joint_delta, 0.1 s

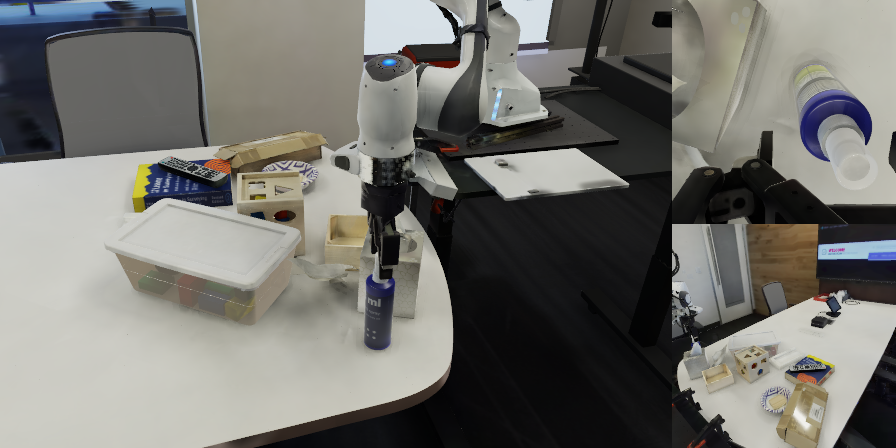R joints 46 50 4 -91 -4 139 58, 443 527 170, -3 -1 -100, 12 99 -1, 72. Camera 746 1370 786, -22 -83 -52, -97 25 1

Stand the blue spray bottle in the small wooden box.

R511516492509490518512500
